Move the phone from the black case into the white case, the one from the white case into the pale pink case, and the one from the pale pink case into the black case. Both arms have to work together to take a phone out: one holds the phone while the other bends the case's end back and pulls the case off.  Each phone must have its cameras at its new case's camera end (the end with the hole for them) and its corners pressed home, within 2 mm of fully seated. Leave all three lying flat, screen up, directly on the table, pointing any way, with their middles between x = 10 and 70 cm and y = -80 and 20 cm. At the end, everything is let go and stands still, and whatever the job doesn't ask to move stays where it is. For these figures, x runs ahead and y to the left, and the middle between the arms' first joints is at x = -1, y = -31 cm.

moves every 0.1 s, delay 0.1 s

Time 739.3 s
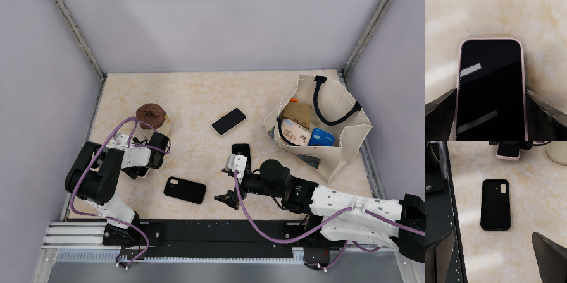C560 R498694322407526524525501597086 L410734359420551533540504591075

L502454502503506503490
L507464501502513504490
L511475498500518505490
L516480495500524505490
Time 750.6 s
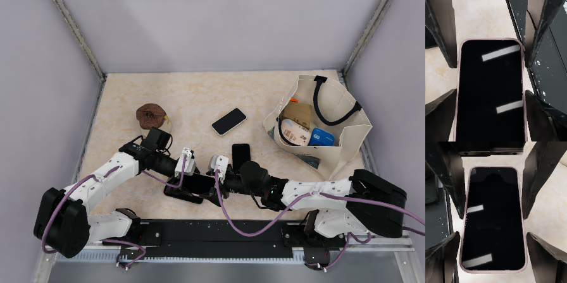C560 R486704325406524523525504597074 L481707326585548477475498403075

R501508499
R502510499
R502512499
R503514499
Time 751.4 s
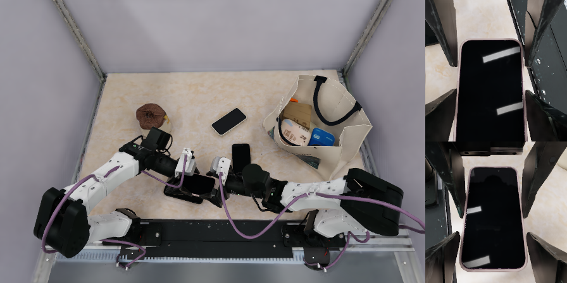C560 R486704325405520524525503597074 L481708326584549477475498403075

R503513498498499497500 L501498500
R503513498498499497500 L501498500
R503512498498499496500 L501498500
R503511498498500496500 L502498499
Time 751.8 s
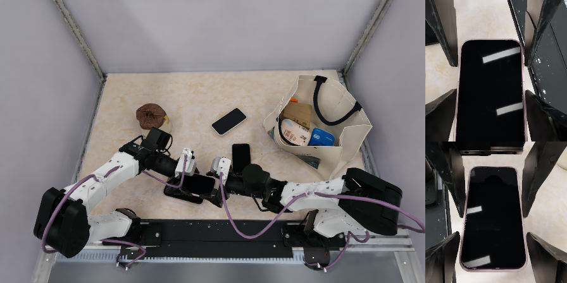C560 R486705325405520523524503597074 L480708326584549478475498403075

R503510498498500496500 L502498499
R503510498498500496500 L502498499
R503509498498500497500 L502498499
R502509498498500497500 L501498499
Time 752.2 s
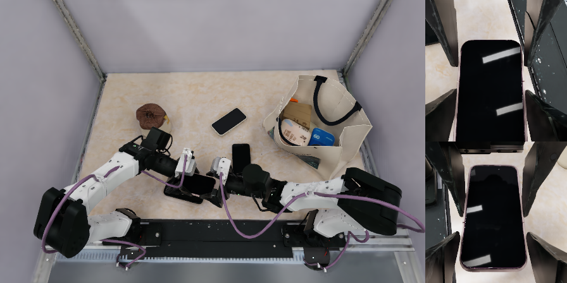C560 R486705325405520523524503597074 L480708326584549478475498403075

R502508498498500497500 L501498499
R502506498 L501498499
R502505499 L502498499
R502504499 L501498499
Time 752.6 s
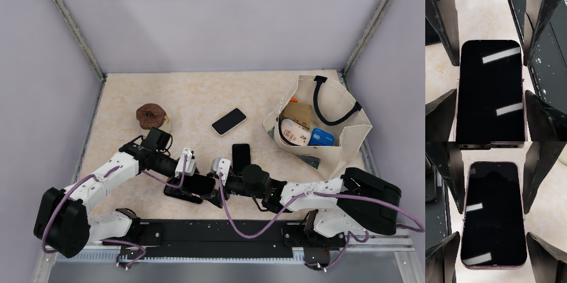C560 R486706325405522523524504597074 L480708326584549478475498403075

R501503499 L501498500
R501502499 L501498499
L501498499
L501498499
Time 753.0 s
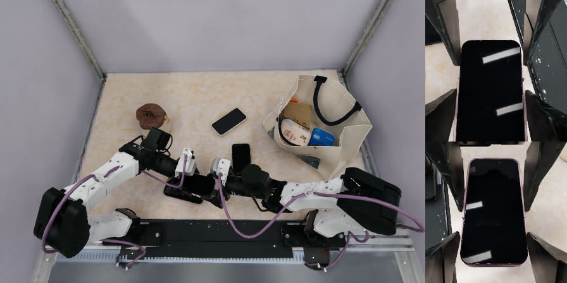C560 R486707325405523523524504597074 L480708326584549478475498403075

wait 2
R500499500498500501500 L501499499
R500499501495500502500 L501499499
R500499500493500502500 L501498499
R500499501492500502500 L501498500
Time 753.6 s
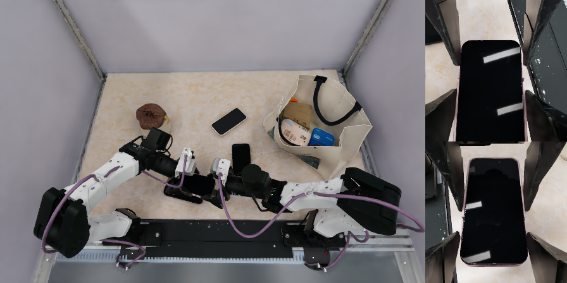C560 R486707325405523522524505597074 L480708326584549478476497403075

R500500501494500502494 L501498500
R499499500495500502494
R499499500497500501500
hold
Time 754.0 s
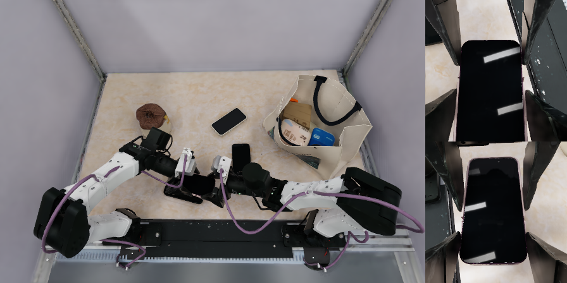C560 R487707325405523521524509597071 L481708326584549477476497403075

hold
hold
R499500501498500501507
hold
R499501500501500500500
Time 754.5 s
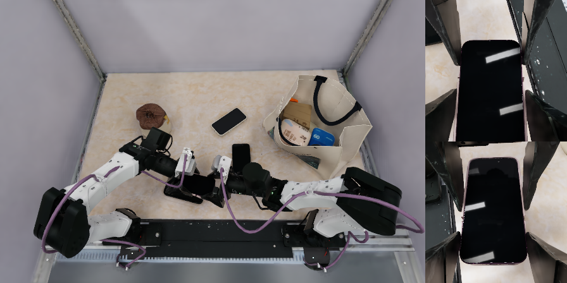C560 R487707325405523521524510597071 L481708326584549477476497403075

R499502500504500499500
R499502499506501498490
R499503499508501498490
R500503501508501498490
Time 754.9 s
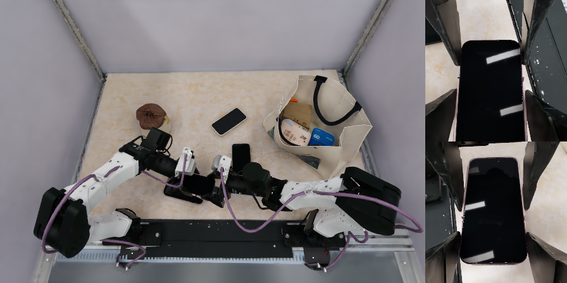C560 R486707325405523521523510597071 L480708326584549477476497403075

R500503502507501498490
R500502502506501498490
R500502501506501498490
R500502501506501498490
R500502501506501498490
R500502501506501498490
R500502501506501498490
R500502501506501498490
R500502501506501498490
R500502501506501498490
R500502501506501498490
R500502501506501498490
R500502501506501498490
R500502501506501498490
R500500501506501498490 L501501501
R501498501506501498490 L501503500
R501496502506501498490 L501505500
R500494502506501499490 L501507500
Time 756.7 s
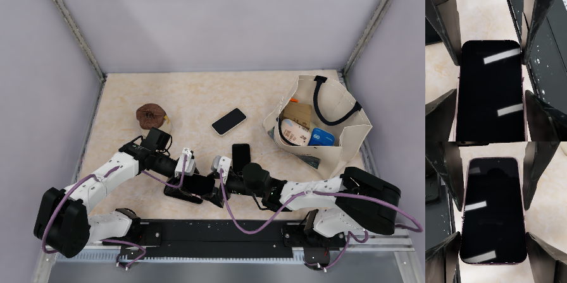C560 R486707325405523521524509597071 L480708326584549477475498403075

R500492502506501499490 L500509500
R499490502505501499490 L499511500
R499488501505500500490 L499513499
R498486501505500500490 L498514499
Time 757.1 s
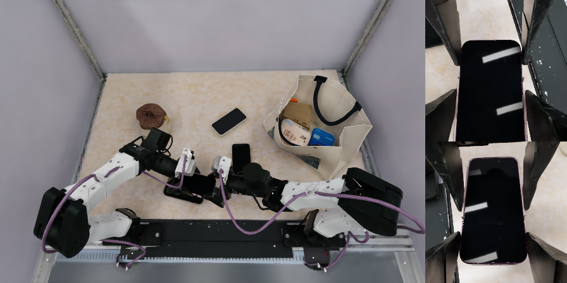C560 R487707326405524522525508597071 L481708327585548478475499403075

R497486501505500501490 L497514499
R497486501505500501490 L496514499
R496487501505500502490 L496514499498499503490
R496487501505500502490 L495514499498499503490
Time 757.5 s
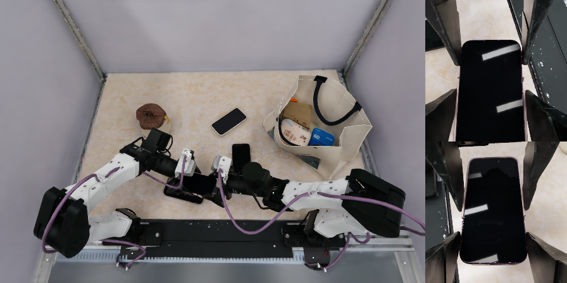C560 R488707326406526523525507597071 L482708327586546478474500403075

R496487500505500502490 L495514498498499503490
R496487500504500502490 L495514498498499503490
R496487501504500503490 L495513499498499503490
R495486502504499504490 L495511499498498504490
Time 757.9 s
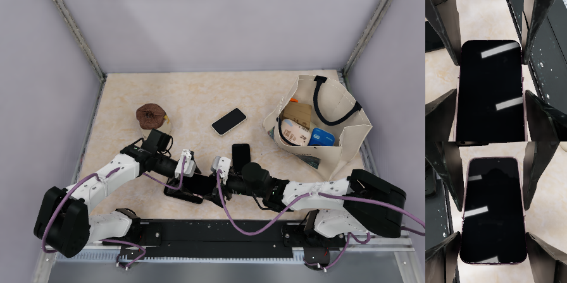C560 R488708325407527523526507596071 L482709326586545477474501403075

R495486502505499504490 L495510499498498505490
R495485502504499505490 L494509498498498505490
R494485501504499505490 L494508498498498505490
R495485501504499505490 L494508498498498505490
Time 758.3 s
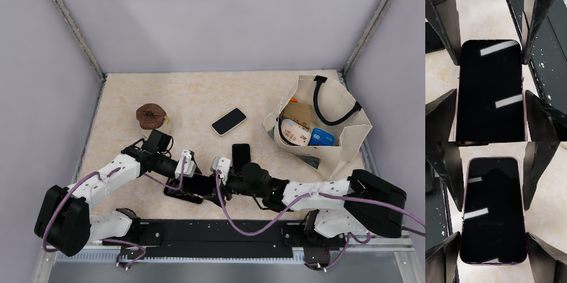C560 R488708325407529523526506596071 L482709326586544477474501404075

R495485501504499505490 L495508498498498505490
R495485502503499505490 L495507498498498505490
R495485502503499505490 L495507498498499505490
R495486502503499505490 L495507498498499504490
R495486502503499505490 L495507498498499504490
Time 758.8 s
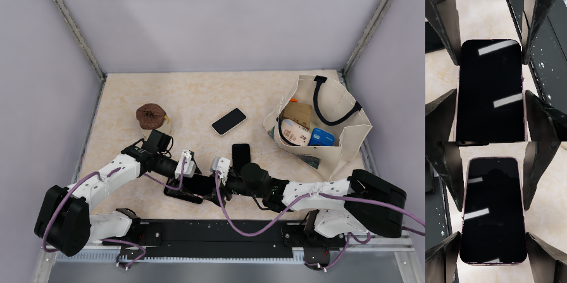C560 R488708325407529524526505596071 L482709326586545477474501404075

R495486502503499505490 L496506499499499504490
R496487502503499505490 L496506499499499504490
R496487502502499505490 L496506499499499504490
R496487502502499505490 L496506499499499504490
R496487502502500505490 L496506499499499504490
R496488502502500505490 L496506499499499503490
R496488502502500505490 L496505499499499503490
R498493502501501503490 L499503500
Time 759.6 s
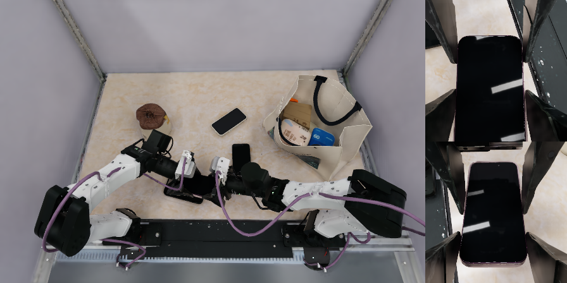C560 R487706325406526523524504597071 L481711326585547477474500403075

R501500502 L502498502
R503510502498502497490 L504495502500500497490
R503510502498502497490 L504495502500500497490
R503509502498502497490 L504495502500500497490
R503509501498502497490 L504496502500500497490
R503509501499502497490 L504496502
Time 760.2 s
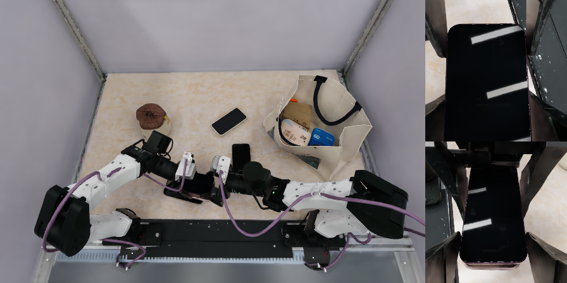C560 R486702325405521522523503597071 L480712326584550477474498403075

R503509501499502497490 L503496501
R503509500498501497490 L503496500
R503509499498500497490 L502496499
R502508499498500497490 L502496499
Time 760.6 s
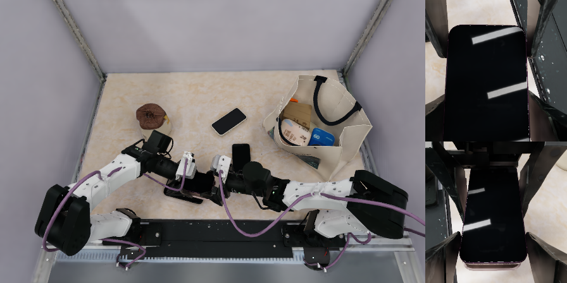C560 R486703326405521523525503597071 L480712326584549478475499403075

R513507495498500497490 L491497501
R525505492 L481498504
R536503489 L471499506
R540502487 L470499506
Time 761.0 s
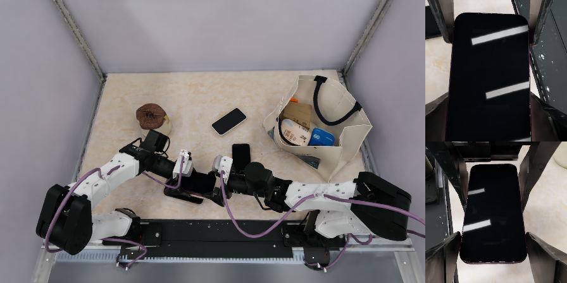C560 R489702325405522524525503597071 L477712328585547479477497403075

R536505487498498497490 L474497502502504499490
R530512486497497495490 L478497498503505499490
R522519486496496493490 L485496496502506499490
R519521486496495493490 L488495496502505499490
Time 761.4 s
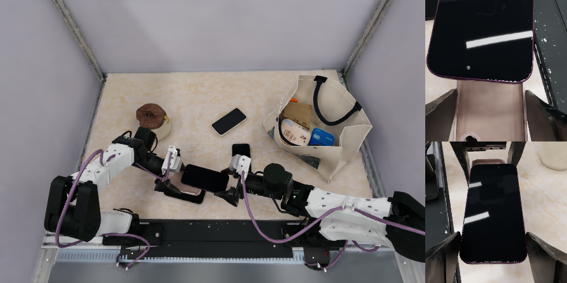C560 R499697324405517528528502596071 L469713330586547480478497402075

R517519487497495494490 L489495497502505499490
R516518488497496494490 L489495498502504500490
R515515488498496495490 L490495499501503500490
R513514489498496495490 L491495498501503500490
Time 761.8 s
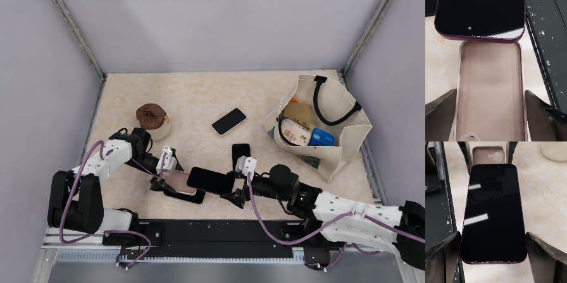C560 R503698323406519527528503596071 L466713331586547478476498403075

R514516490498496495490 L490496498
R514516490498496495490 L490497498
R511517490498495495490 L492497498500503501490
R507517490498495495490 L495497497500503501490
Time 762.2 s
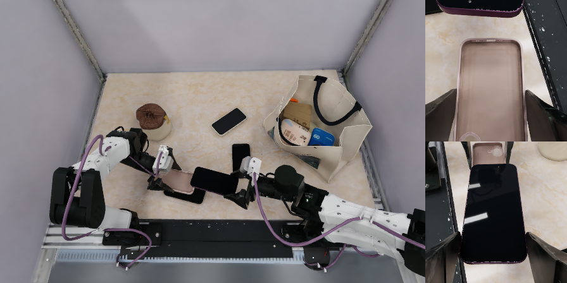C560 R506697323406519527529504596071 L464713332586546479476499403075

R504517490498495495490 L496496496500503502490
R503517491498496495490 L497497496500503502490
R503516491498496495490 L497497496
R504516492498496495490 L497497496
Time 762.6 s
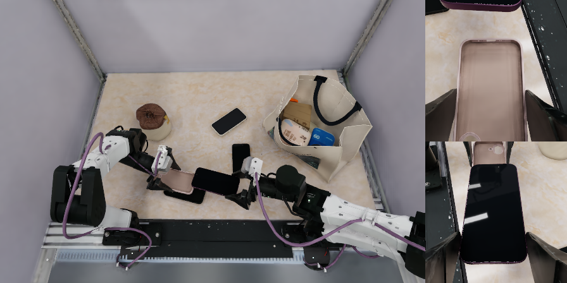C560 R506698322406519527528504596071 L464712331586546478476500403075

R503514493498497496490 L497498496
R502509495499497497490 L497500497
R501503497 L497501498
L497502499
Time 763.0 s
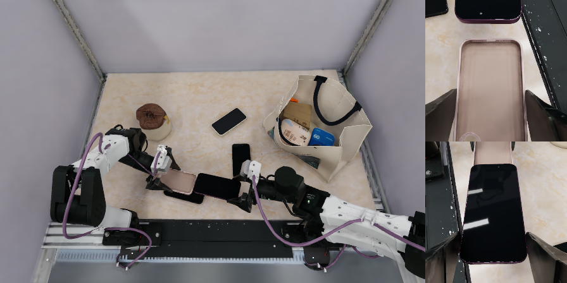C560 R507702320406524524525505597071 L463711331586546477474499403075

R499497500 L498502500
R499497501 L499502500
R499497501
R499497501
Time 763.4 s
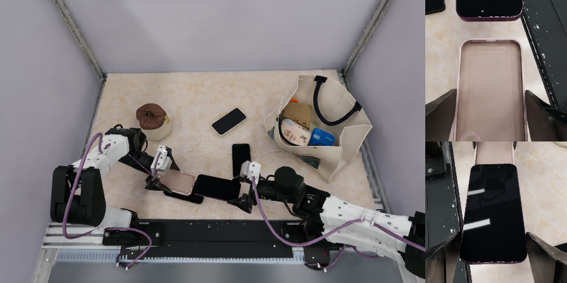C560 R507702320406525522524504597071 L463712330585547476473499404075

R499497501
R500497502
R500497502
R500497501
R499497501
R505488506501505501490 L504501506500495500490
R510478511501508501490 L507502511500490500490
R516466517501512500490 L511503515500486499490
R519457522501516500490 L514503517500483499490
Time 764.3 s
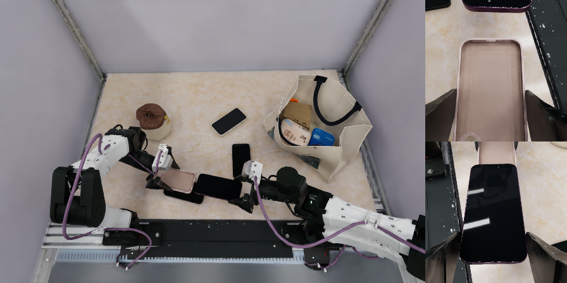C560 R509700320406524525526504596071 L463712333585548480478499402075

R520459523500517499490 L516502518500482498490
R522466522498517497490 L517501522500481497490
R524472522496518496490 L517500524500480497490
R525471522496519496490 L516501526501479497490
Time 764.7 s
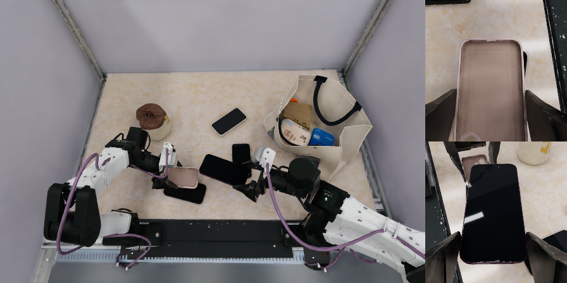C560 R514684327410519539539501592071 L466714336587549494494498400075

R519479516496514497490 L512500522501484498490
R519477516497514498490 L511499524502483498490
R520475517497515498490 L512498526503483499490
R523468520497517498490 L514500526503481499490
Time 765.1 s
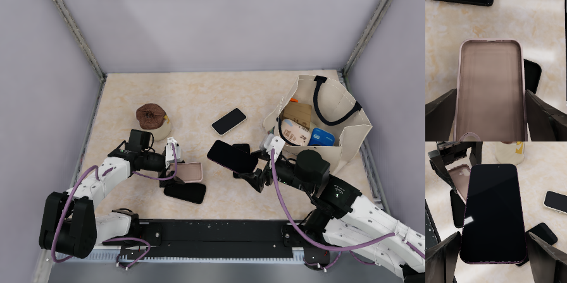C560 R519676332416521550551500586071 L470716341587549507510496401075

R517473516497514499490 L511498522504485499490
R518474517497515499490 L511496525505483498490
R519476517496515498490 L511496527505481498490
R521472520496516498490 L513497527505480498490
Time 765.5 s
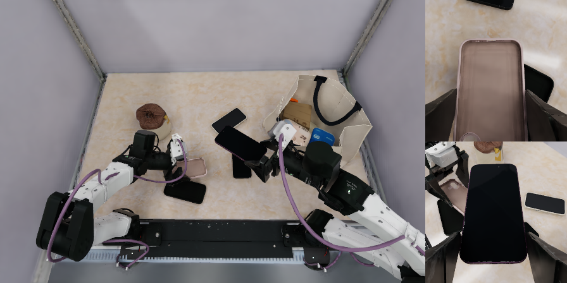C560 R524666336423521560561500579071 L473717345585550518523495403075

R522467521498517499490 L515497533506476498490
R522468520498517500490 L517497538506472498490
R515481513497512499490 L518498541506469498490
R510493509497509499490 L517497542506467498490
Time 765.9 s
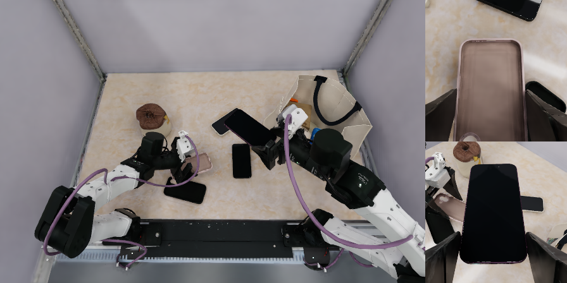C560 R529655342432521570571499570071 L478720350579552533540496409075

R506501505497506499490 L513494543507465497490
R504504503497504499490 L511491543508464496490
R503502503497504500490 L510487542509463495490
R502501503498503500490 L510483541511463495490
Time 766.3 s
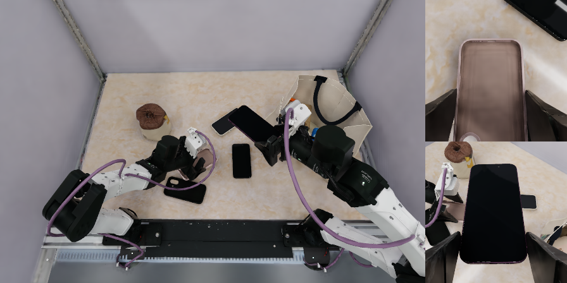C560 R531655343435523572574499567071 L481725356565557551563498422075

R501499502498502501490 L509479540512463494490
R501498502 L507477538512463493490
R500496501 L503479534512463493490
R500496500 L501480530511464493490
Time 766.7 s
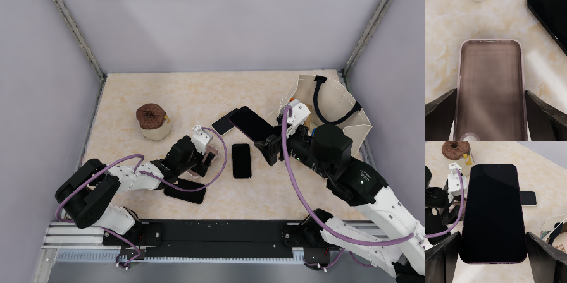C560 R531656343436524573575500566071 L484727362546558568582503443075

R500497500 L499481526511464493490
L497482523510464493490
L495484520510463494490
L493488516508463495490
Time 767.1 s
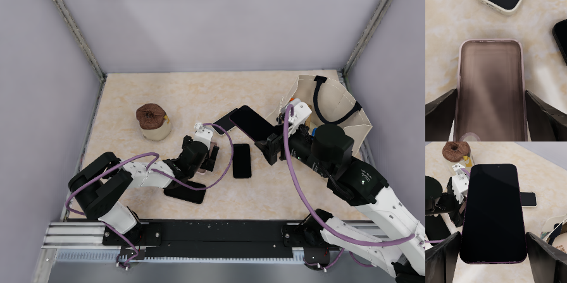C560 R531655343436524573576501566071 L485727367525554580595505468075

L491491514508464496490
L489492512508464497490
L488493510508464498490
L487494508507464498490
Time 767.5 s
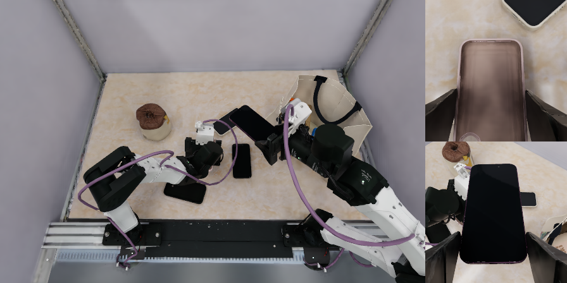C560 R531655343436524573576501565071 L485728370500552585600505496075

L487494507507464499490
L485495505507465500490
L484499503507467501490
L482503501507469502490
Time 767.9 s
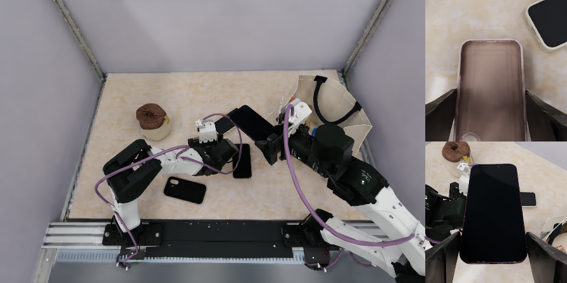C560 R531655343436524573576501565071 L485729372476552582596504526075

L483506499507477503490
L485506498508484504490
L487503499508491503490
L492499502509494503490
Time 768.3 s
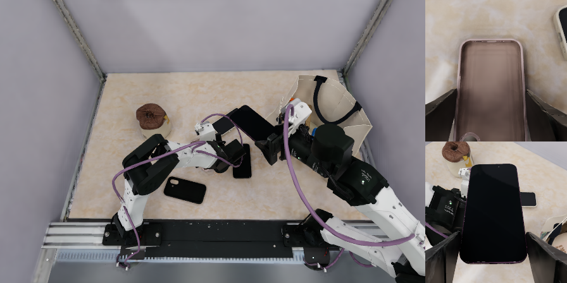C560 R531655343436524573576501565071 L482734372459553574589504546075

L494496503508497503490
L494499503507498504490
L494501503506498504490
L494504503505498504490
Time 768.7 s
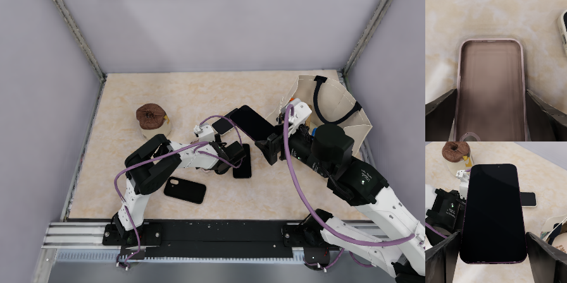C560 R531655343436524573576501565071 L482734372457551575588503548075

L495506502505499504490
L496505502504499503490
L496505502504499502490
L495504501503499502490
